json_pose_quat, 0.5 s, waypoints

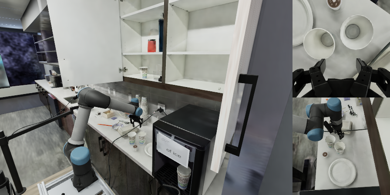R 617 118 178, 5 -4 -100, -51 86 -6, 62. Camera -248 -848 890, 69 66 -29, 69 -72 0
{"arm": {"position": [0.617, 0.118, 0.178], "rotation": [0.017, -0.265, 0.964, -0.024], "gripper": 0.062}}

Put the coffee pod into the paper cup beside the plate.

{"arm": {"position": [0.570, 0.047, 0.183], "rotation": [0.020, -0.270, 0.962, -0.033]}}
